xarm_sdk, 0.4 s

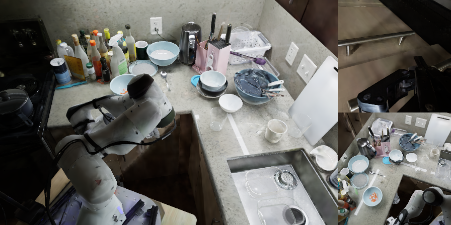R 330 357 -95, 0 66 -75, -61 60 52, 0. Camera -285 -382 1015, 64 24 -73, 35 -94 0
arm.set_servo_cartesian([329.7, 357.3, -95.2, 145.6, 23.9, -149.7])
arm.set_gripper_position(2)

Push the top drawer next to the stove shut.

arm.set_servo_cartesian([358.2, 368.7, -94.8, 145.0, 27.8, -150.0])
arm.set_gripper_position(3)
